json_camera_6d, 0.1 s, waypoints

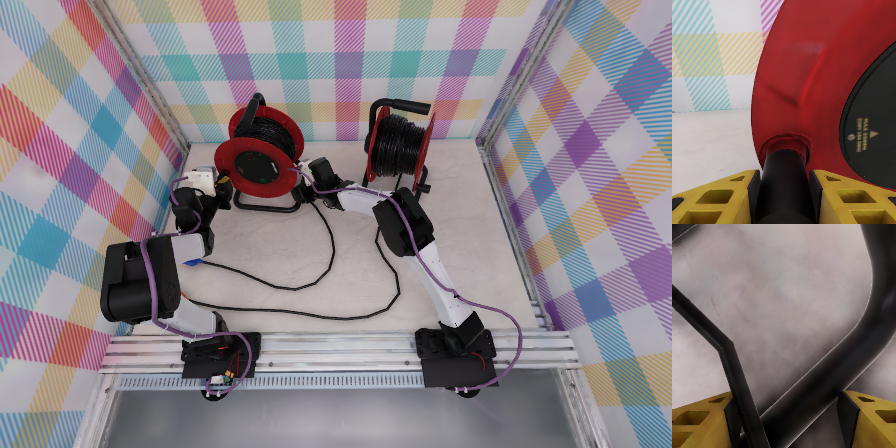R -118 -121 1042, -60 -13 79, 73 -49 47, 51. L -338 -129 881, 9 -75 65, 100 7 -5, 27. Camera 858, -1 -50 -86
{"right": {"position": [-0.118, -0.121, 1.042], "rotation": [-0.325, -0.861, -0.391, 0.733, -0.491, 0.471], "gripper": 0.051}, "left": {"position": [-0.338, -0.129, 0.881], "rotation": [0.011, -0.653, -0.758, 0.996, 0.073, -0.048], "gripper": 0.027}}

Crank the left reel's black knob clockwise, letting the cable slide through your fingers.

{"right": {"position": [-0.110, -0.099, 1.060], "rotation": [-0.378, -0.865, -0.330, 0.734, -0.497, 0.463], "gripper": 0.050}, "left": {"position": [-0.345, -0.139, 0.861], "rotation": [0.023, -0.708, -0.706, 0.993, 0.096, -0.063], "gripper": 0.013}}
